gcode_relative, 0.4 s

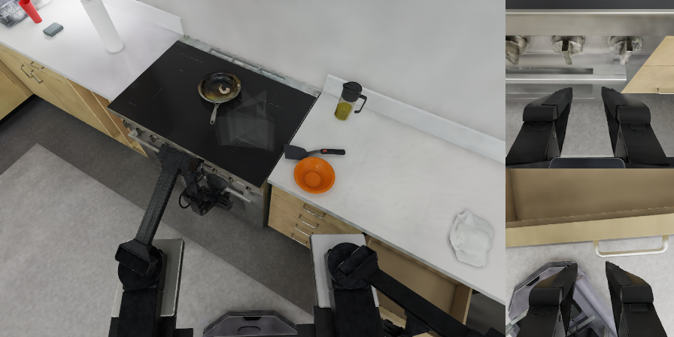R -155 -483 138, 36 -13 -93, -55 -83 -10, 29. L 356 101 148, 62 -37 -69, -51 -86 0, 31. Camera -134 -35 1269, 47 1 -88, 0 -100 -2

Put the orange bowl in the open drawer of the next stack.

T1 G91 G1 X45.5 Y-5.8 Z48.1 A2.1 B-3.3 C-15.8 S29.8
